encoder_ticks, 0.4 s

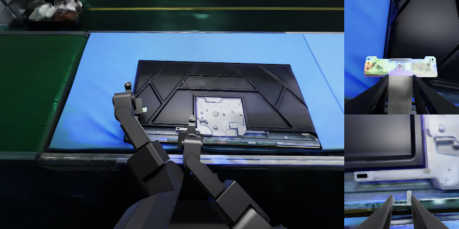R joints -15 -10 41 -81 7 -46 74, 425 25 66, 50 -4 -87, -8 -100 0, 27. L joints 38 13 40 80 -26 -28 -89, 521 279 127, 26 3 -97, 12 -99 0, 37. Camera 141 98 806, 48 1 -88, 1 -100 0
1873,1932,2514,1123,2130,1524,2887,27,2477,2196,2499,2958,1752,1728,1032,37

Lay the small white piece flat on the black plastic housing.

1868,1938,2517,1124,2129,1521,2887,40,2477,2196,2499,2958,1752,1728,1032,35
